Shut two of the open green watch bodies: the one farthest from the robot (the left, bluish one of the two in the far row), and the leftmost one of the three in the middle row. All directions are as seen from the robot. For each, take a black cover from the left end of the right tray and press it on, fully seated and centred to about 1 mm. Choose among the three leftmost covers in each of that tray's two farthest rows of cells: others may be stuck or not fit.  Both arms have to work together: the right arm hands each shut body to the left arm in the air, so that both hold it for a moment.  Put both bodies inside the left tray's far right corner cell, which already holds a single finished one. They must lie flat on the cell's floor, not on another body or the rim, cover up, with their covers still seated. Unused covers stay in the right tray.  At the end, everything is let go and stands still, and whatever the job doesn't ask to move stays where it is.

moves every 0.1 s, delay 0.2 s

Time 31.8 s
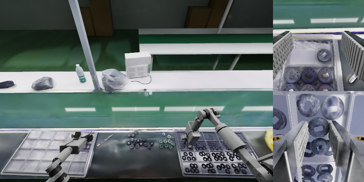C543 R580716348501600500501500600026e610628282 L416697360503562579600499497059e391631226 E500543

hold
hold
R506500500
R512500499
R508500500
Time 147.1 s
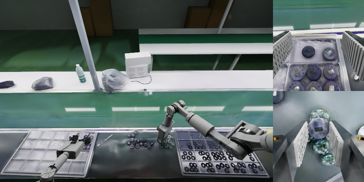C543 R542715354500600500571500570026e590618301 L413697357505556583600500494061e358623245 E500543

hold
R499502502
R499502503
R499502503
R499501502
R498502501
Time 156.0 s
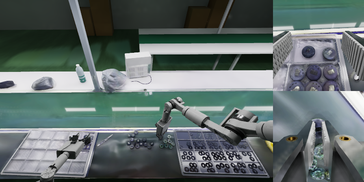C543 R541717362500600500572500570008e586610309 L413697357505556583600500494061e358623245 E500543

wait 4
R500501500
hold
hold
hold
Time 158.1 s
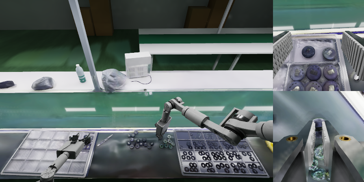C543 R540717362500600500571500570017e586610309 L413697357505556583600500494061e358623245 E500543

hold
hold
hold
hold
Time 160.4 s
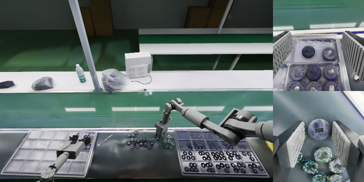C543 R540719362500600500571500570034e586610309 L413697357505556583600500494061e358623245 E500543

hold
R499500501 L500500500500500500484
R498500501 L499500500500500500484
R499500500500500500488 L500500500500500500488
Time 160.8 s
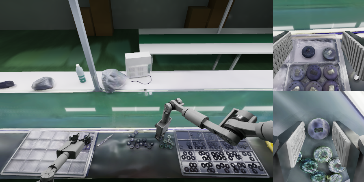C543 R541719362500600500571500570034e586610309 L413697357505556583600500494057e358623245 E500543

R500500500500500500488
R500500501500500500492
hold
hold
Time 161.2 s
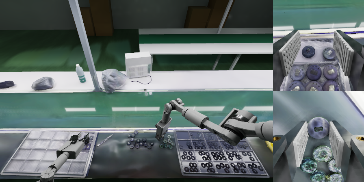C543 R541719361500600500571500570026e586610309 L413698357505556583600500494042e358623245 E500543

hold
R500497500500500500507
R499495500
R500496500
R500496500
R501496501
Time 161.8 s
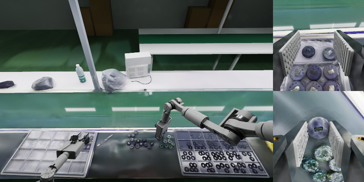C543 R540717362500600500571500570026e586610309 L413698357505556583600500494042e358623245 E500543

R500496501
R500496500
R500496500
R501496500e504496504
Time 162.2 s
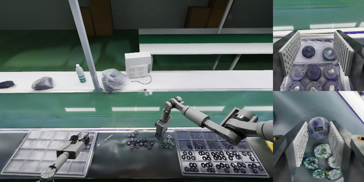C543 R540716362500600500571500570026e587610310 L413698357505556583600500494042e358623245 E500543

R500496500e504496505
R502496501
R500496501
R500496501
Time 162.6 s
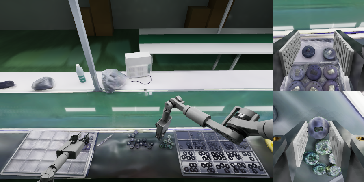C543 R540714361500600500571500570026e589610310 L413698357505556583600500494042e358623245 E500543

R500497501
hold
hold
hold
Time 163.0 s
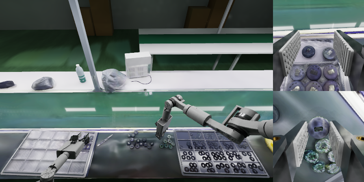C543 R540713361500600500571500570026e588609311 L413698357505556583600500494042e358623245 E500543

hold
R455484481494504507500e481496501
R376447441481509518500e447487501
R405457456486505514500e458489500
R433464467491501509500e470491498
R462478476493501505500e482494499
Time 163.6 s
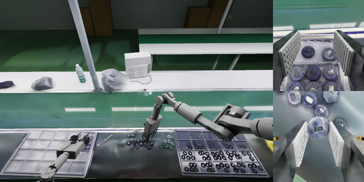C543 R507698347482597485574524563026e577607311 L413697357504555583600500495042e358623244 E500543

R486492493
R502500501
hold
hold
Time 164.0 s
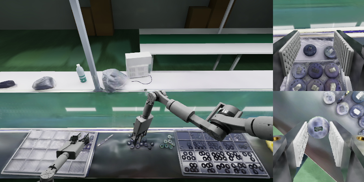C543 R499693341478595479574531560026e571605311 L413698357505556583600500494042e358623245 E500543

hold
L506500500499501500500e502501502
L523501499498505500500e505503506
L546501498497510500500e510506512
L566500494496515500500e515508516
L581497490496519500500e518509519
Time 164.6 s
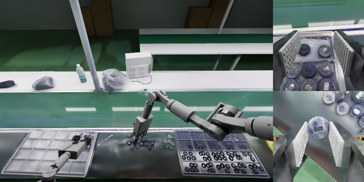C543 R499693341478595479574531560026e571605311 L422699356510559580599501487042e360624248 E500543

L590494485497522500500e521509522
L594489480498524500500e522508523
L590485476499524500500e522507523
L582483474500523499500e520505521
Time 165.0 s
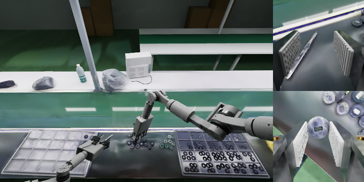C543 R499693341478595479574531560026e571605311 L460697349535563570589500455042e368627256 E500543

L568483474501520499500e517504517
L550486478501515499500e513502513
L530491486501509499500e508501508
L511496495500504500500e503500503
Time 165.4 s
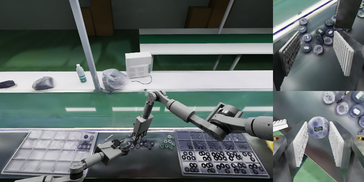C543 R499693341478595479574531560026e571605311 L487691339553562558574500433042e375629262 E500543

hold
hold
hold
hold
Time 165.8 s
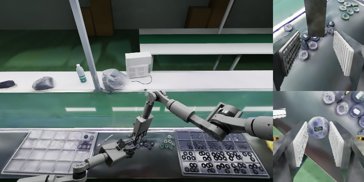C543 R499693341478595479574531560026e571605311 L493689336557562554569500428042e377630264 E500543

L503501503500500500496
L505502506
L506502507
L505501506
L505501505
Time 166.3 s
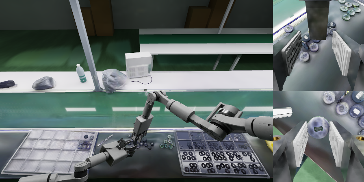C543 R499693341478595479574531560026e571605311 L494690338557562554569500428038e379630266 E500543

L504501505
L503501504
L503501504
L503501503
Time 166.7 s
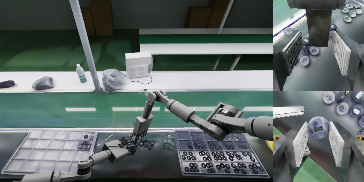C543 R499693341478595479574531560026e571605311 L495690339557562554569500428038e381630267 E500543

L504501503
L504501503
L503501503
L503502503
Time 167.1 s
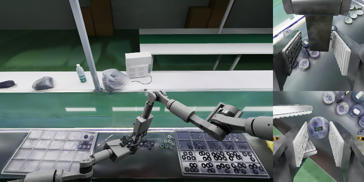C543 R499693341478595479574531560026e571605311 L497691341557562554569500428038e382630269 E500543

L503502503e501498509
L503501503e501498510
L504501504
L504501504
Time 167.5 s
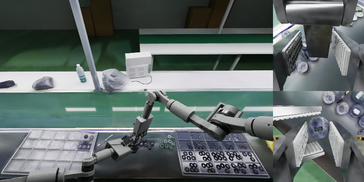C543 R499693341478595479574531560026e571605311 L498691342557562554569499428038e383630271 E500543

L502501502
hold
hold
hold
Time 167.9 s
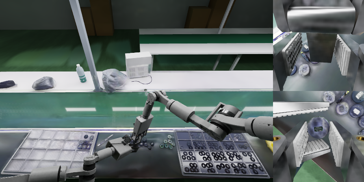C543 R499693341478595479574531560026e571605311 L499692344556562555569500428038e384630272 E500543

hold
L501500498
L501500497
L501500498500500500484
L500501499500500500484
L500500500500500500491
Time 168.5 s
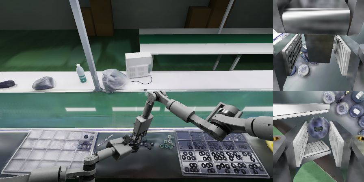C543 R499693341478595479574531560026e571605311 L499691343557562555569500428032e384630272 E500543

hold
hold
hold
L500500500500500500506
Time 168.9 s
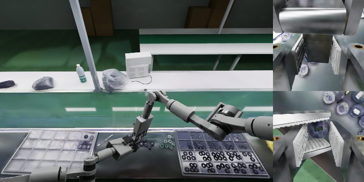C543 R499693341478595479574531560026e571605311 L500691343557562555569500428027e385630272 E500543

hold
hold
hold
L500500500500500500514
L500500500500500500507
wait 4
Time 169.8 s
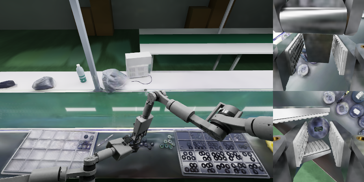C543 R499693341478595479574531560027e571605311 L499691343557562555569500428035e384630272 E500543

L500501499
L499502499
L499501499500500500488
L500500500500500500488
L500500500500500500494
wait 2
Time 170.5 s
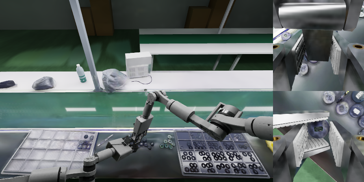C543 R499693341478595479574531560027e571605311 L499692343557562555569500428027e384630271 E500543

hold
L500500500500500500506
hold
hold
hold
R500500499500500500514
R500500500500500500507
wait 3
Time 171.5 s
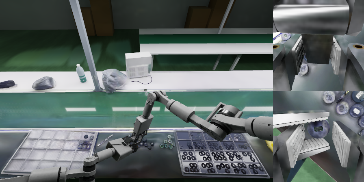C543 R499693341478595479574531560035e572605311 L499692343557562555569500428027e384630271 E500543

hold
R502491502
R504481504
R509475510
R513472514
R508484509
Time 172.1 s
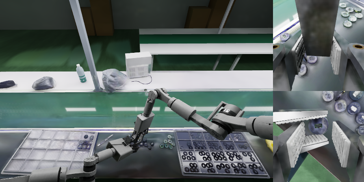C543 R501687342479595478574530561034e574604312 L500691342557561554569499428027e385630271 E500543

R502497503e505495506
Re503496504
R502500501
hold
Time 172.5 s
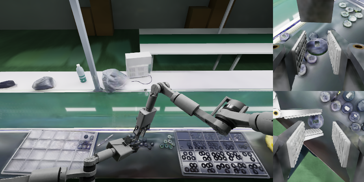C543 R503682344478595478573531561034e577602315 L500691342557562554569499428027e385630271 E500543

hold
hold
hold
L495503502500498500500e499500498
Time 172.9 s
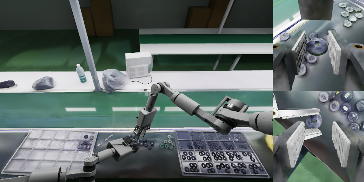C543 R503682345478595479573530561034e577602315 L500691342557562554569499428027e384630271 E500543

L480508510499494500500e494500496
L460515518498488501500e488499495
L442520524498483502500e483497494
L429521527499481502500e478496493
L418519528500479501500e475495491
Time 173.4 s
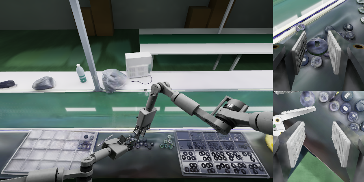C543 R503682345478595479573530561034e577602315 L484697350546564562580499441027e379629269 E500543

L412516527502478501500e474494490
L411512524503478501500e475493490
L416507519504480500500e477492491
L424503515505483499500e478492492
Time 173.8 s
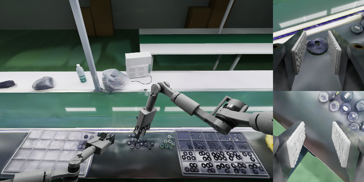C543 R503682345478595479573530561034e577602315 L447704362523562575596500471027e369627265 E500543

L436500511504486499500e482493492
L452498508504490500500e487495494
L472499504503494500500e493497497
L490500501e497499499
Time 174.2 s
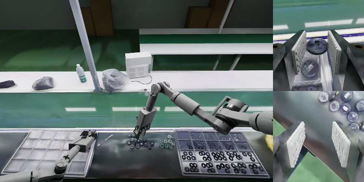C543 R503682345478595479573530561034e577602315 L422704368507557582600500491027e362624263 E500543

hold
hold
hold
hold
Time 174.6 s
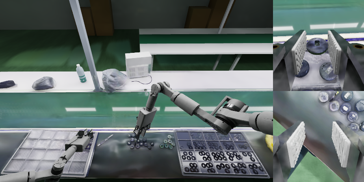C543 R503682345478595479573530561034e577602315 L416704368504556583600500495027e361623262 E500543

L500502500
L500504501
L500505501
L500504501
L500504501
L500504502
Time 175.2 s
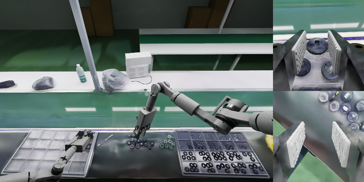C543 R503682345478595479573530561034e577602315 L416706368504556583600500495027e361624262 E500543

L500504502
L500504501
L500505501
L500505501
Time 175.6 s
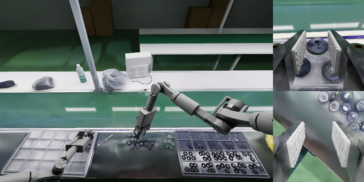C543 R503682345478595479573530561034e577602315 L416708369504556583600500495027e362624263 E500543

L500503501
hold
hold
hold
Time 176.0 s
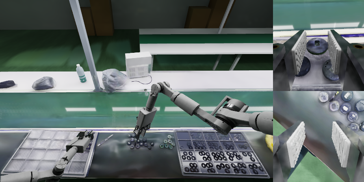C543 R503682345478595479573530561034e577602315 L416709369504556583600500495027e363624263 E500543

hold
L500502500
L500504499
L500504499
L501504500
L500504500
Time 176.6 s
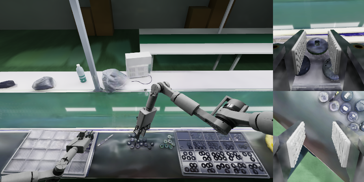C543 R503682345478595479573530561034e577602315 L416710369504556583600500495027e363625263 E500543

L500504500
L500504500
L501504500
L501503500
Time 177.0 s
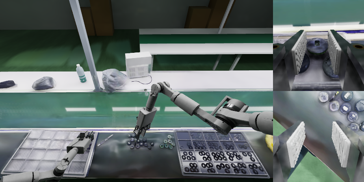C543 R503682345478595479573530561034e577602315 L416712369504556583600500495027e364625263 E500543

L500503500
L500503500
L500500500
L500500500
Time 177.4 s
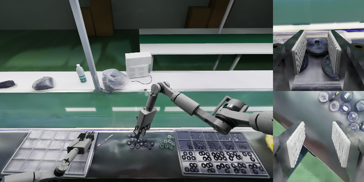C543 R503682345478595479573530561034e577602315 L416713369504556583600500495027e365625264 E500543

hold
hold
L500500500500500500514
L500500500500500500507
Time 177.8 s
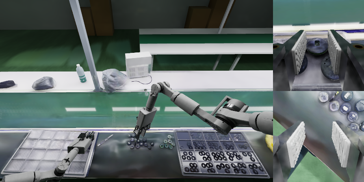C543 R503682345478595479573530561034e577602315 L416713369504556583600500495027e365625264 E500543

hold
hold
hold
hold
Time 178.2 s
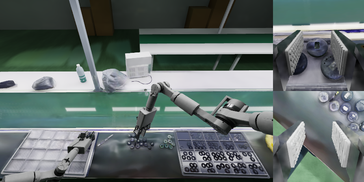C543 R503682345478595479573530561034e577602315 L416713369504556583600500495035e364625263 E500543

L498492500
L496484500
L495478488500500500527
L494475475500500500527
L493475471500500500520
L493475470
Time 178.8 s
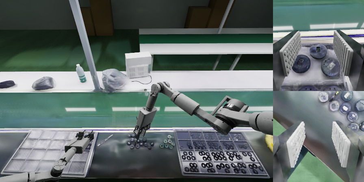C543 R503682345478595479573530561034e577602315 L415705366504556583600500495049e360623260 E500543

L496486483
L498498495
hold
hold
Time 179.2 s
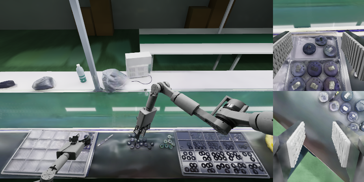C543 R503682345478595479573530561034e577602315 L413698356504556583600500495061e354620252 E500543

hold
hold
hold
hold
